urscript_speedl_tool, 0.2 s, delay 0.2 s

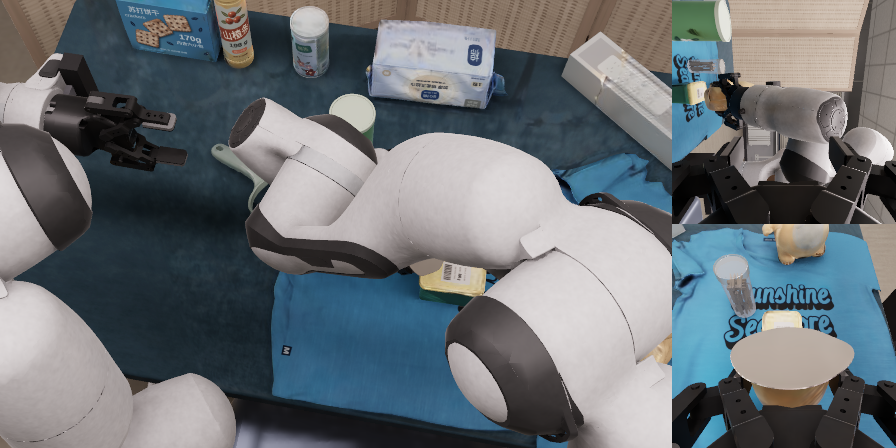R 103 1077 496, 64 76 -13, -16 -4 -99, 64. L -205 901 559, 98 0 -17, 0 -100 0, 76. Camera 1237, 0 90 44, 100 0 0

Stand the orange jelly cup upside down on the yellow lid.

speedl(in_tool([0.009, -0.002, 0.070, 0.01, 0.72, 0.01]), a=5) # right
rq_move(183) # right
speedl(in_tool([0.000, -0.002, -0.001, 0.00, 0.00, 0.00]), a=5) # left
rq_move(28) # left
